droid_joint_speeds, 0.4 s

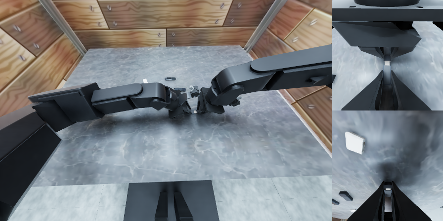R joints -89 44 113 -122 108 -8 -59, 414 -122 13, 1 19 -98, -100 0 -1, 17. L joints 54 -28 -81 113 58 -8 -45, 414 -73 16, 2 -75 -66, -100 -1 -2, 17. Torso joints 160. Base. Camera 218 24 367, 49 0 -87, -1 -100 -1

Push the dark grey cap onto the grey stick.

[0.02, -0.06, -0.01, 0.03, -0.03, 0.04, -0.01, 1.00, 0.00, 0.00, 0.00, 0.00, 0.00, 0.00, 0.00, 1.00, 0.000, 0.000, 0.000, 0.000]
